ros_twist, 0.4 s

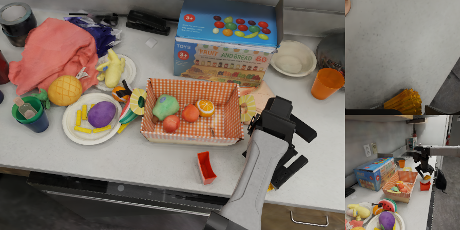R 432 -214 24, 3 -44 -90, -74 -61 28, 74. Camera 156 -1 769, 50 6 -86, 13 -99 0

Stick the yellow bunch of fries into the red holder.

twist: {linear: {x: 0.001, y: -0.001, z: 0.039}, angular: {x: -0.05, y: -0.09, z: 0.00}}
gripper: {position: 0.074}
